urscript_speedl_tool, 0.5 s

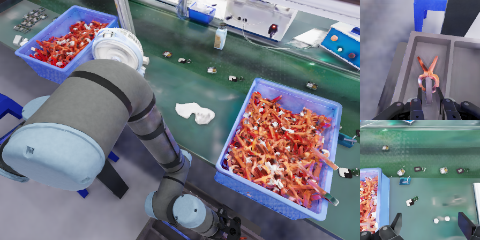R 630 289 143, 25 89 39, 85 -1 -53, 88. L 167 814 60, 47 87 -11, -36 7 -93, 25. Camera 698, 0 82 57, 100 0 0

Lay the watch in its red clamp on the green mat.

speedl(in_tool([0.000, 0.000, 0.000, 0.00, 0.00, 0.00]), a=5) # right
rq_move(0) # right
speedl(in_tool([-0.006, 0.002, 0.010, 0.00, 0.00, 0.00]), a=5) # left
rq_move(181) # left
